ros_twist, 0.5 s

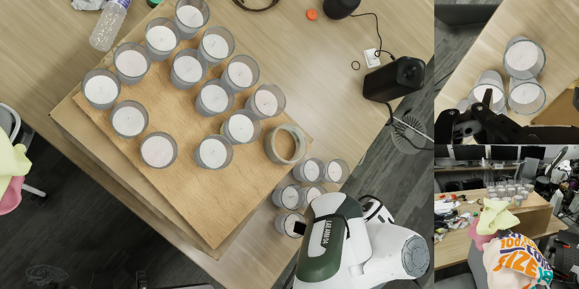R 373 -481 175, 10 1 -100, 3 100 1, 80. Camera 447 12 1114, 12 -25 -96, -1 -97 26

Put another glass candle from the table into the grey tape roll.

twist: {linear: {x: -0.015, y: 0.017, z: -0.081}, angular: {x: 0.00, y: 0.00, z: 0.00}}
gripper: {position: 0.080}
